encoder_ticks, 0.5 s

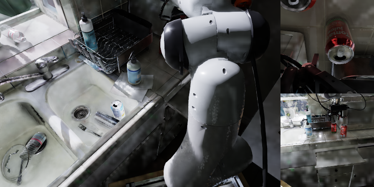R joints 11 18 -28 -96 27 123 -63, 691 -122 152, 27 19 -94, -56 83 0, 87. Camera -131 215 709, 62 -13 -77, -22 -98 -1
2169,2255,1727,954,2356,3450,1332,87

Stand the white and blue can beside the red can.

2272,1951,1745,611,2087,3607,1703,87
